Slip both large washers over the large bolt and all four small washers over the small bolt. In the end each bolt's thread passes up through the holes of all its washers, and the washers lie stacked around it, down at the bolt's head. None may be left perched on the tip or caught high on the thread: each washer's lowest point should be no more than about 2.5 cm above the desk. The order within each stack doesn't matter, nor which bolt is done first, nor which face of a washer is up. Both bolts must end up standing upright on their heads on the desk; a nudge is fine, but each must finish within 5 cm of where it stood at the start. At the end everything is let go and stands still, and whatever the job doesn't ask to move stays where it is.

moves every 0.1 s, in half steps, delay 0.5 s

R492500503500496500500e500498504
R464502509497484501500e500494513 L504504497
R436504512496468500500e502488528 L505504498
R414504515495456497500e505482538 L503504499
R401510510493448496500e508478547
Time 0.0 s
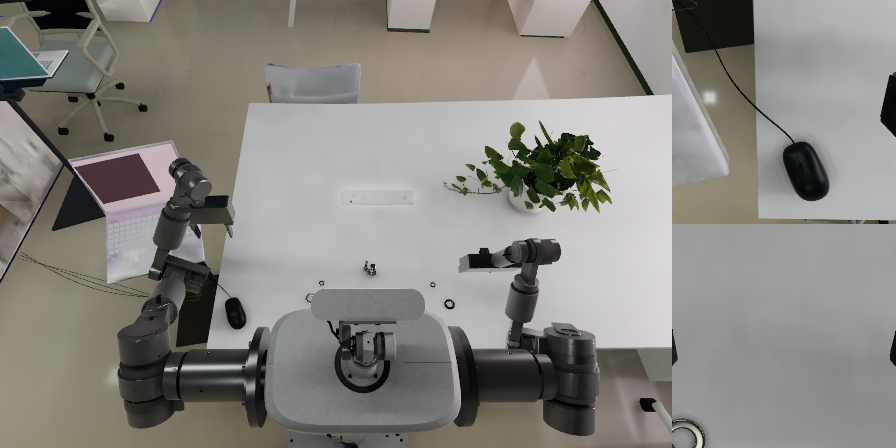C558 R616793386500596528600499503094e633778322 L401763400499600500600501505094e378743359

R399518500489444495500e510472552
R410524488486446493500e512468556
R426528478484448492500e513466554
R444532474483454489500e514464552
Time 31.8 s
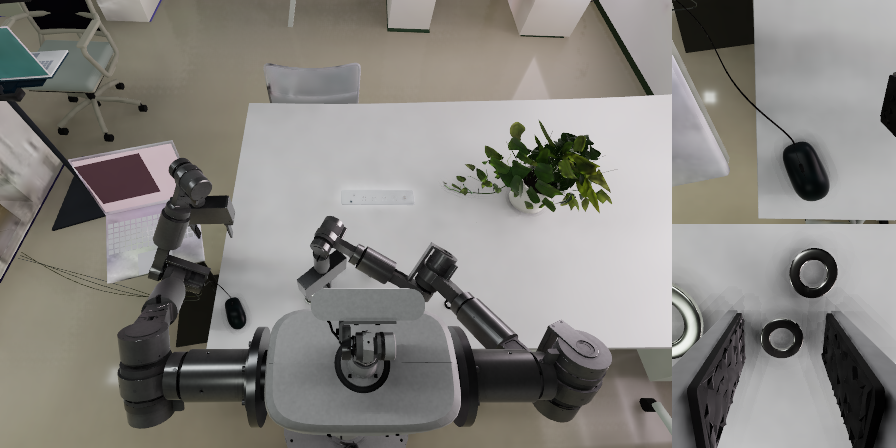C558 R488811373500600501576499565033e561747352 L401763400499600500600501504094e378743359

R501504498
R501504498
R500500500
R500500500
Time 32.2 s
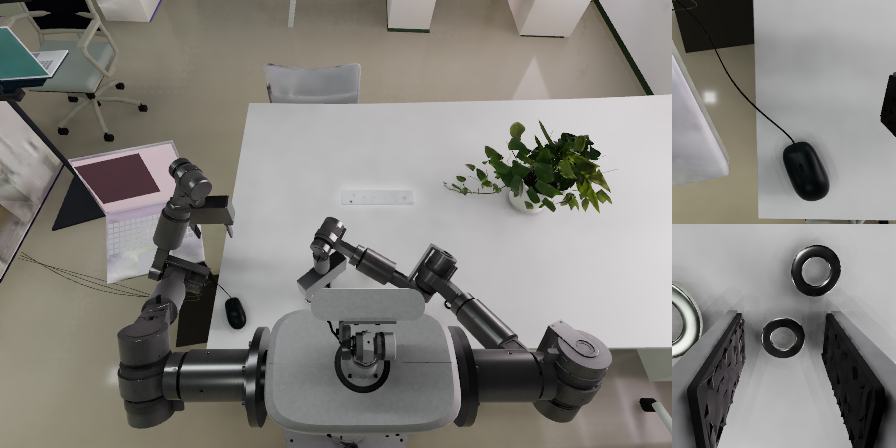C558 R488812372500600501576499565033e561747352 L401763400499600500600501504094e378743359

hold
hold
R500502500500500500491
R500502500500500500491
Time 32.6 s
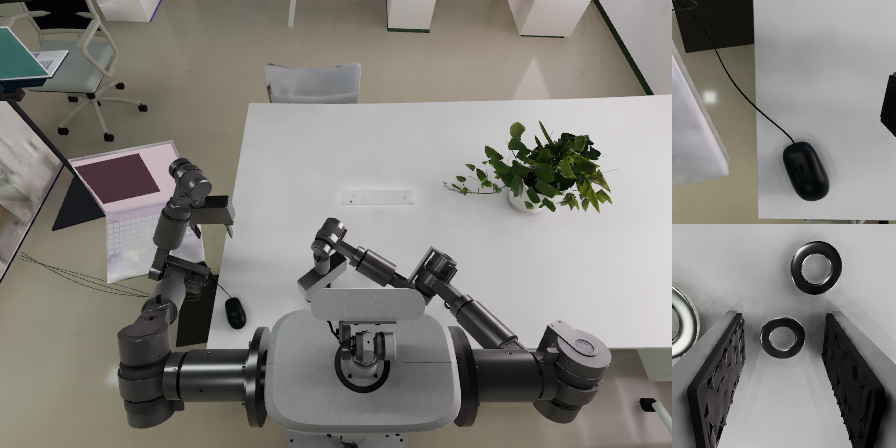C558 R488812372500600501576499565033e561748350 L401763400499600500600501504094e378743359

R500502500500500500472
R500502500500500500474
R500500500500500500483
R500500500500500500483
R500500500500500500483
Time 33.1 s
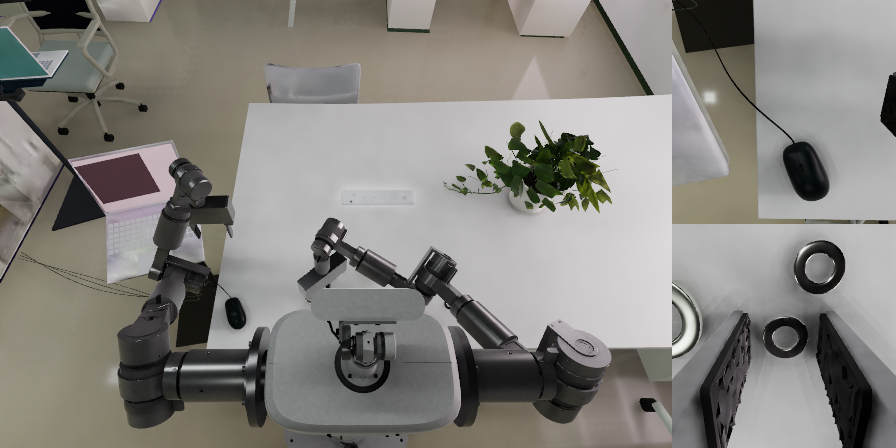C558 R488812372500600501576499565027e561748350 L401763400499600500600501504094e378743359

R504488502
R507476504
R513466509
R520460514e506498505
R529458519e511500505
R532458521
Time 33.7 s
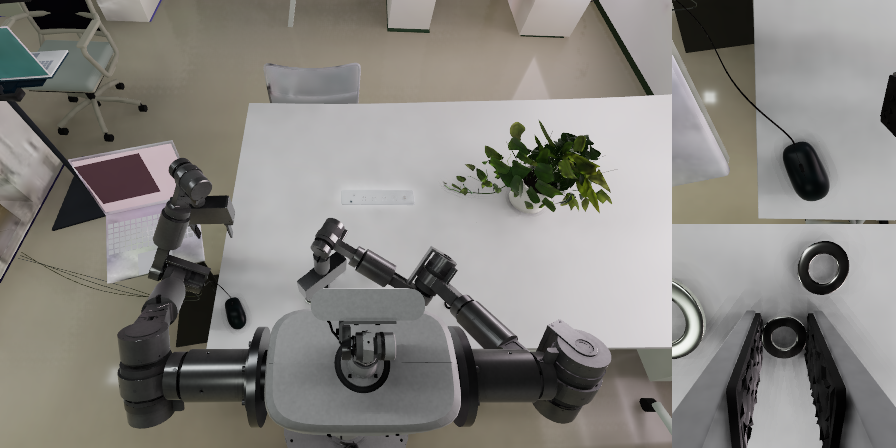C558 R488812372500600501576499565018e561748350 L401763400499600500600501504094e378743359

R537458523
R542458528
R545458530
R549458532
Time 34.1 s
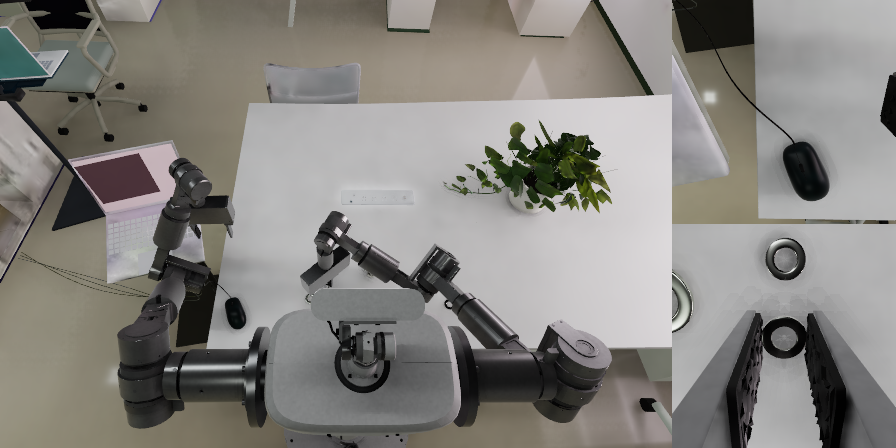C558 R491806374500600501575499566018e562747352 L401763400499600500600501504094e378743359

R530476520e514500507
R510494507e500504496
hold
hold
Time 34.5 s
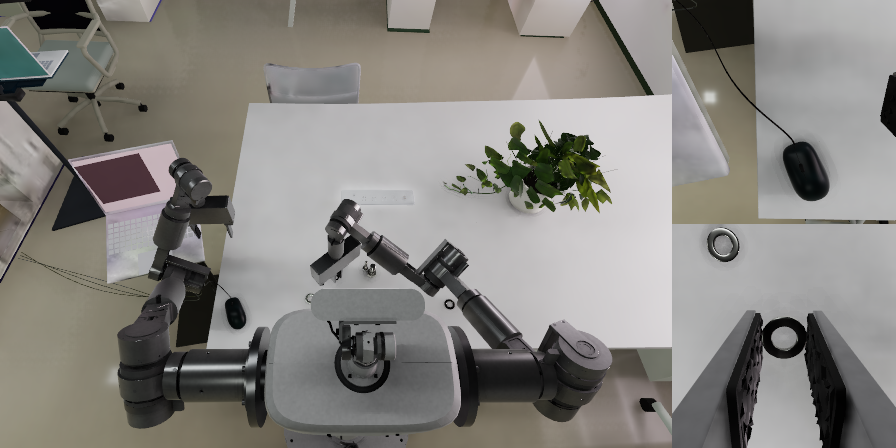C558 R500797379501600501576499565018e567746356 L401763400499600500600501504094e378743359

hold
R506498505500498500490e503502499
R523498521500492500490e512508499
R546500537500486500490e524518497
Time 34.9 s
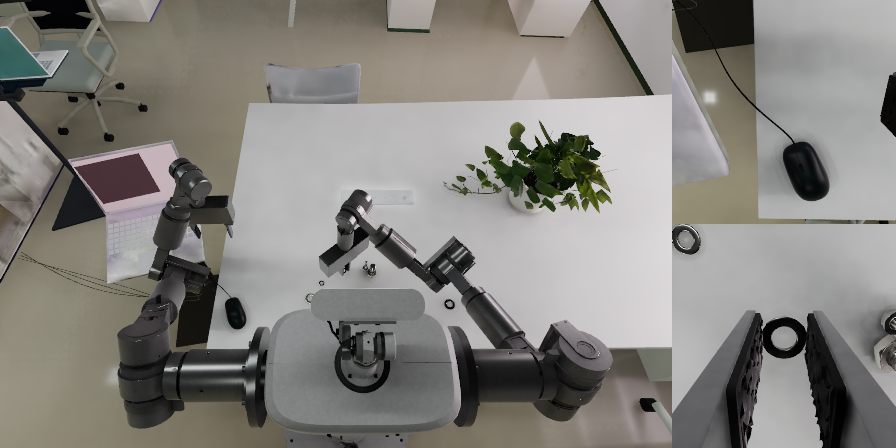C558 R505792383500600501576499565018e570745358 L401763400499600500600501504094e378743359

R566502547500482500490e532524494
R576504545499484502490e535526493
R569506537497488501490e532522494
R546506524498492499490e520514497
R521502508e508506497
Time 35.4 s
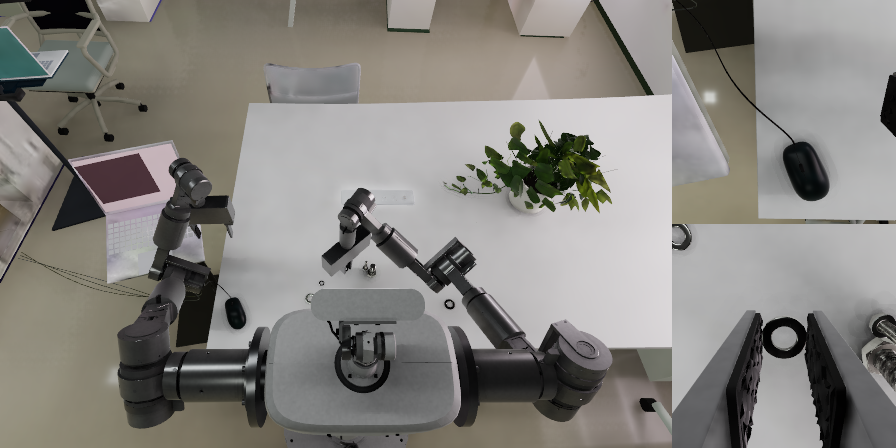C558 R508792385500600501572499569018e572747358 L401763400499600500600501504094e378743359

R504500500
hold
hold
hold
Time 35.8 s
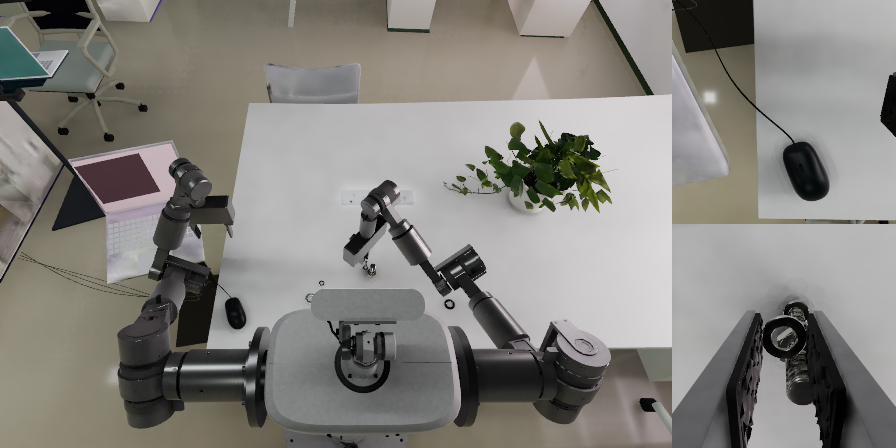C558 R521793393500600501565500576018e577751357 L401763400499600500600501504094e378743359

R502508501e502504496
R507518499e506512492
R506520496501502498490e507514490
R504512497e504508496
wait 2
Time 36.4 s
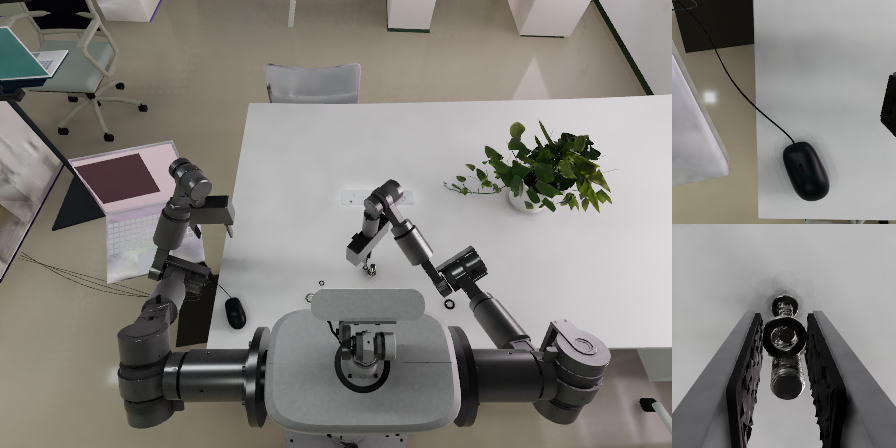C558 R523793394500600500563500577018e578752357 L401763400499600500600501504094e378743359

hold
hold
R500502500
R502504501
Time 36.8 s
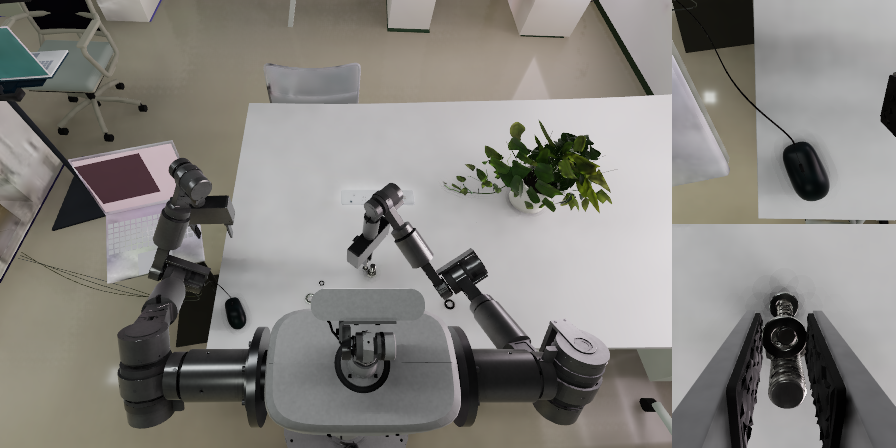C558 R524796394501600500564499577018e579753356 L401763400499600500600501504094e378743359

R503504499
R503504499
R503504499
R501504498
R501504498
R501506498
R501506498
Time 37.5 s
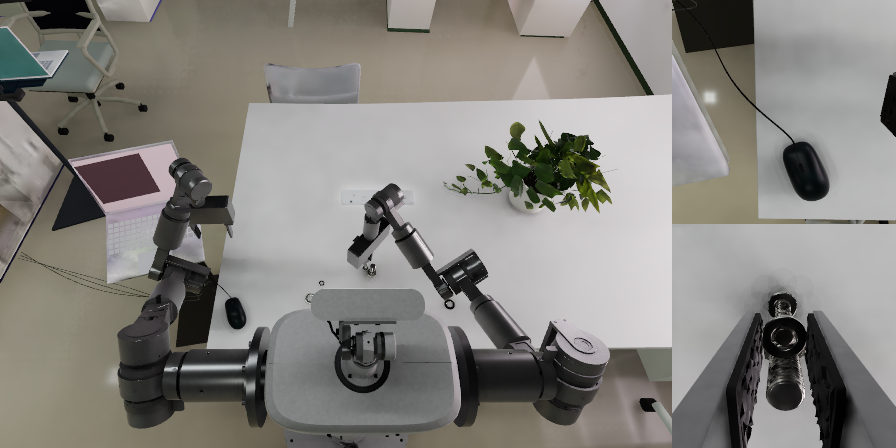C558 R525796394501600501564499577018e579754355 L401763400499600500600501504094e378743359

hold
R502502501
R502504501
R500506500
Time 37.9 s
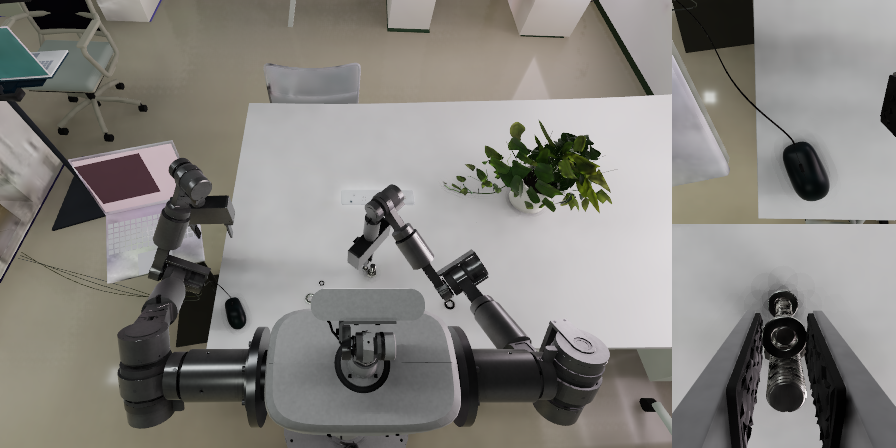C558 R525797394501600501564499577018e580754355 L401763400499600500600501504094e378743359

R501506498
hold
hold
hold
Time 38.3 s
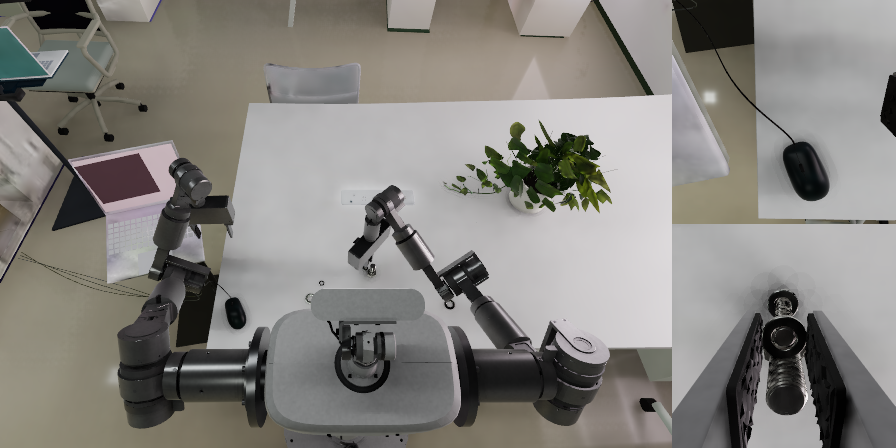C558 R525798393501600500564499577018e580755355 L401763400499600500600501504094e378743359

hold
hold
R499506502
R499510502502500501490
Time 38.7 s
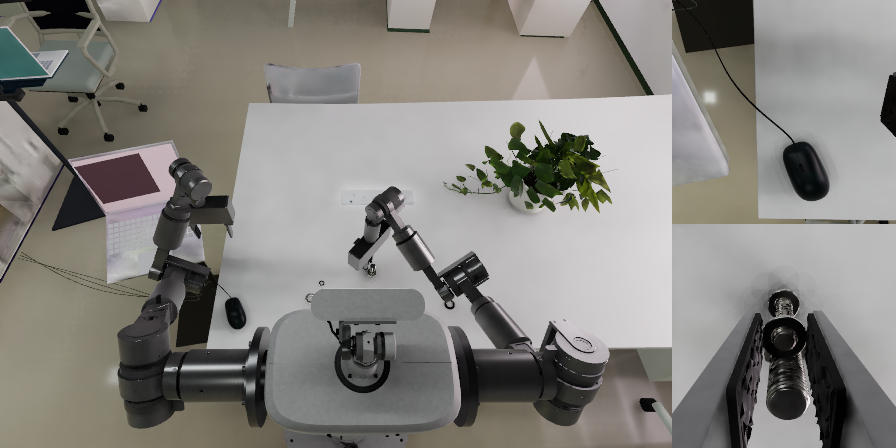C558 R525799393501600500564499577018e580755354 L401763400499600500600501504094e378743359

R500516500
R500522500
R500524500502500501490
R500524500
R500524500
R500524500
R500518500502498501490
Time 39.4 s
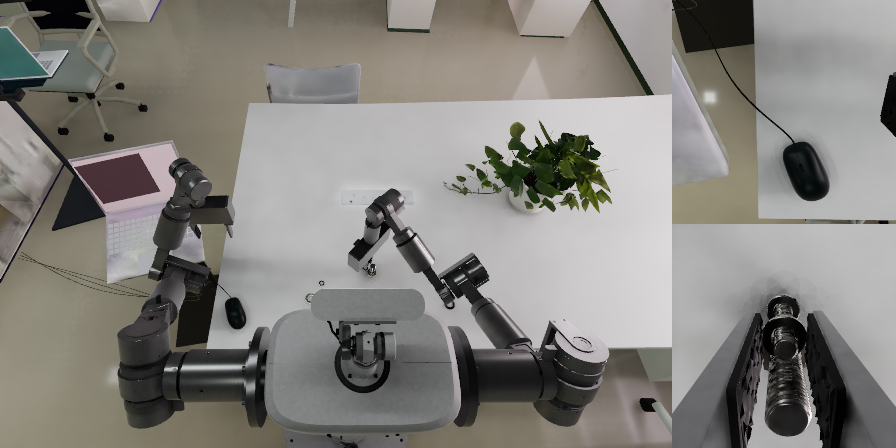C558 R525801393500600501564499577018e581757353 L401763400499600500600501504094e378743359

R500512500
R500506500500500500524
R500502500500500500524
R500500500500500500515
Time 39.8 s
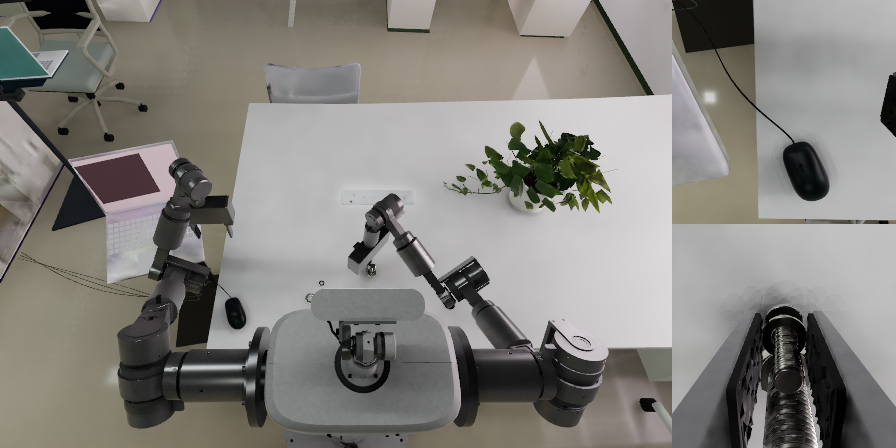C558 R525806393500600502564498577018e582759352 L401763400499600500600501504094e378743359

hold
hold
hold
R500476500
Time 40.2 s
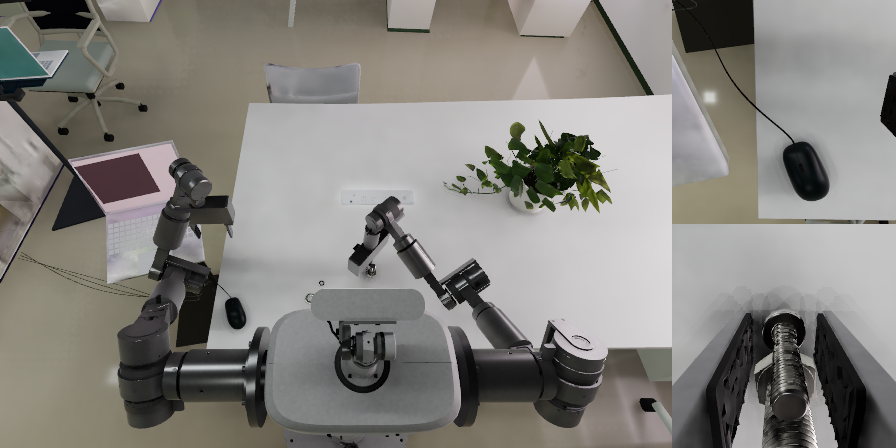C558 R525809393500600503564498577033e583760351 L401763400499600500600501504094e378743359

R500452500
R500442500
R500440500
R482446495
R463450488
R473470491
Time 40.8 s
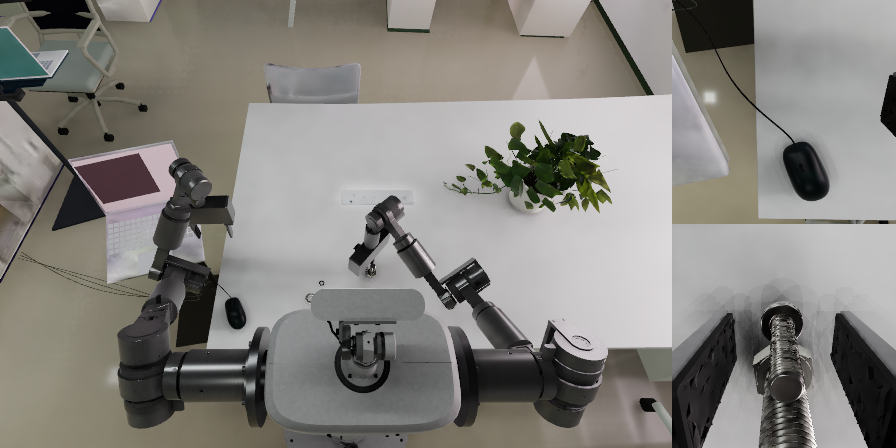C558 R526806393500600503563498577041e582759351 L401763400499600500600501504094e378743359

R492492498
hold
hold
hold
